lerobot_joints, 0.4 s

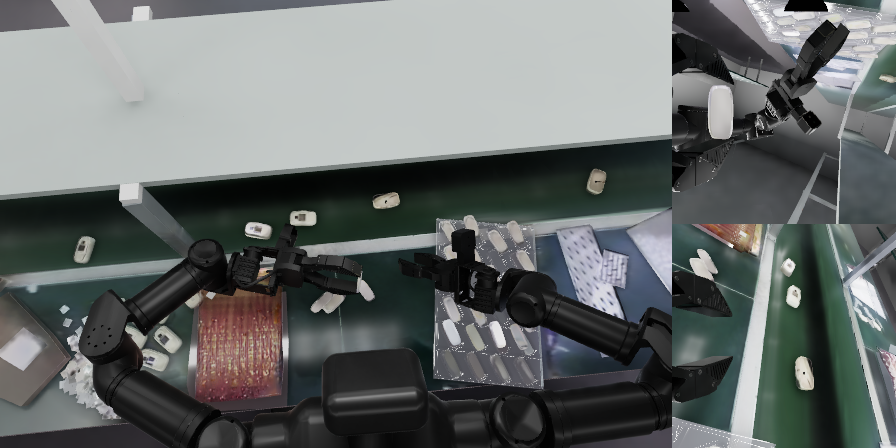R joints 99 -90 -74 -138 -110 15 -18, 381 -171 113, 48 53 -70, 32 -85 -42, 51. L joints 103 120 87 -106 173 57 -5, 298 -19 308, -29 -96 4, 26 -4 96, 69. Camera 77 42 1265, 35 -2 -94, -9 -100 -1
{"right_j1.pos": 99.1, "right_j2.pos": -89.6, "right_j3.pos": -74.2, "right_j4.pos": -138.2, "right_j5.pos": -109.8, "right_j6.pos": 14.6, "right_j7.pos": -18.4, "right_grip.pos": 47, "left_j1.pos": 102.9, "left_j2.pos": 120.1, "left_j3.pos": 86.7, "left_j4.pos": -105.6, "left_j5.pos": 172.5, "left_j6.pos": 57.3, "left_j7.pos": -4.8, "left_grip.pos": 64}

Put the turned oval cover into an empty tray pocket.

{"right_j1.pos": 97.6, "right_j2.pos": -83.9, "right_j3.pos": -67.1, "right_j4.pos": -144.2, "right_j5.pos": -89.5, "right_j6.pos": -2.3, "right_j7.pos": 4.7, "right_grip.pos": 49, "left_j1.pos": 102.9, "left_j2.pos": 120.1, "left_j3.pos": 86.7, "left_j4.pos": -105.6, "left_j5.pos": 172.5, "left_j6.pos": 57.3, "left_j7.pos": -4.8, "left_grip.pos": 60}
